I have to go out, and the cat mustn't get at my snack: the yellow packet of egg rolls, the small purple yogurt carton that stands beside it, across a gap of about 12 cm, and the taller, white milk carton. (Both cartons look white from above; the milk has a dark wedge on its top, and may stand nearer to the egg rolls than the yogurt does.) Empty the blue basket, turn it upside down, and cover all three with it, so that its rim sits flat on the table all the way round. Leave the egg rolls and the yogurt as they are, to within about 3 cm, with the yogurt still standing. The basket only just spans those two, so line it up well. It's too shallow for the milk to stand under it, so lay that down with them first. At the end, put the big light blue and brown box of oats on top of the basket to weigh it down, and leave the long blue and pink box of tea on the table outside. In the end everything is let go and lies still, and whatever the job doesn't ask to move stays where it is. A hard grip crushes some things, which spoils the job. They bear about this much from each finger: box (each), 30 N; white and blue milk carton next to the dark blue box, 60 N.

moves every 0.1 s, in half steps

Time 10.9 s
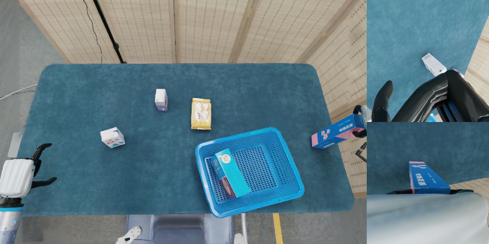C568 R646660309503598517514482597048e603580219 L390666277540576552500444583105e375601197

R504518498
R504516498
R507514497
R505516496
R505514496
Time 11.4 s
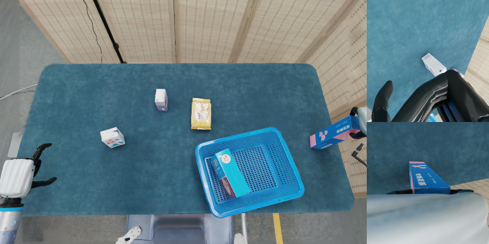C568 R646663309503598517514482597048e604583220 L390666277540576552500444583105e375601197

R504510498
R504502498
R502502497
R502502497
R504502498
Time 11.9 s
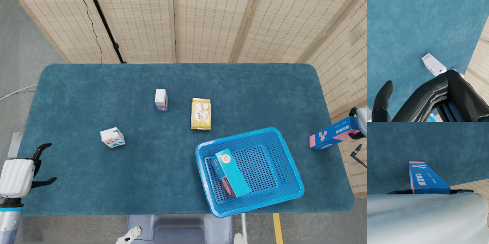C568 R646664309503598517514482597048e604583220 L390666277540576552500444583105e375601197

hold
hold
hold
hold
R501500498500502500527
R500500500500502500527
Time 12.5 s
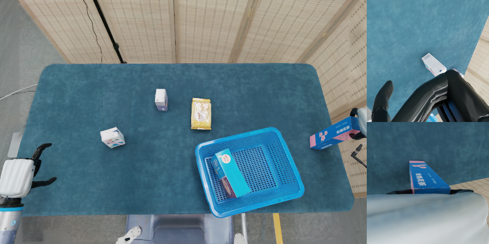C568 R647664309503598517515482597055e604584220 L390666277540576552500444583105e375601197

R497500500500500500523
R496498502500500500506
hold
hold
hold
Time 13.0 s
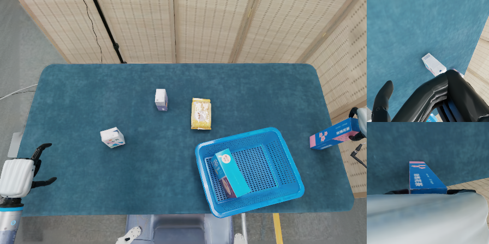C568 R647664309503598517515482597064e603582220 L390666277540576552500444583105e375601197

R500474500
R500450500
R482438497500502503500
R457446492498504506500
R439474489497506510510
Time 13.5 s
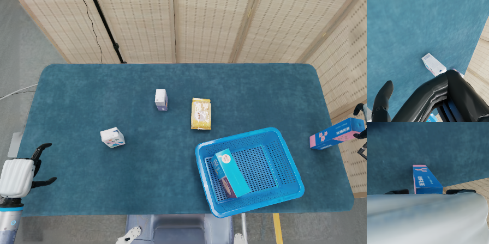C568 R641654307501599516518484597066e601572218 L390666277540576552500444583105e375601197

R433498487497508510510
R428514483496510512507
R451506492500508510500
R454506492499508509509
R444514485497510508508
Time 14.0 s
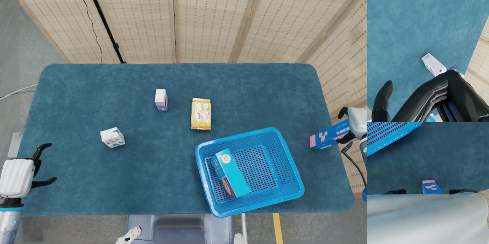C568 R627656304495599513525489596074e596566221 L390666277540576552500444583105e375601197

R427518485497512510506
R454510492500508507500
R454512489498510506509
R444516482495514507509
R424522483496514509506
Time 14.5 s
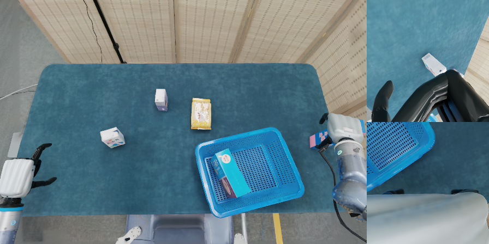C568 R612660300489599511535493593080e590563226 L390666277540576552500444583105e375601197

R453512491498510506500
R452512488497510505509
R444514482496516502509
R426520479495516504506
R449512489498510503500
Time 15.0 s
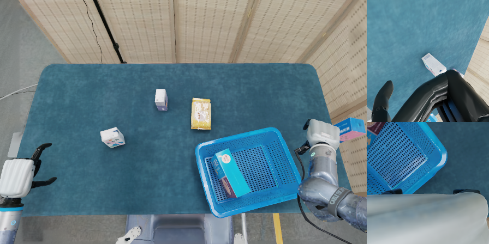C568 R598664296487599509546498589086e582564234 L390666277540576552500444583105e375601197

R450510487498512503508
R443512479496518502508
R423516477493518503506
R449510486497512500500
R450508484498512499508
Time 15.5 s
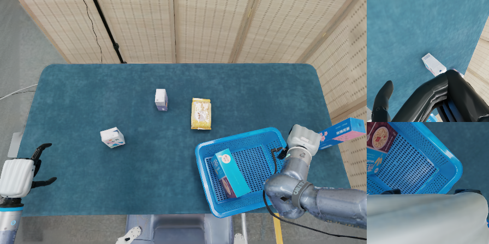C568 R585667292487599509557500582092e572567242 L390666277540576552500444583105e375601197

R443508477497518498508
R424510476496518499506
R450506481496512499500
R451504480496514499506
R444502475495522497506
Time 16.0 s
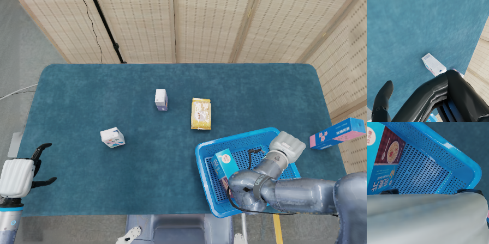C568 R572668286490599507569502572098e559571248 L390666277540576552500444583105e375601197

R425504471495522497500
R449502479497514498500
R450500477495514497500
R444496472495520494500
R427498468493522495500
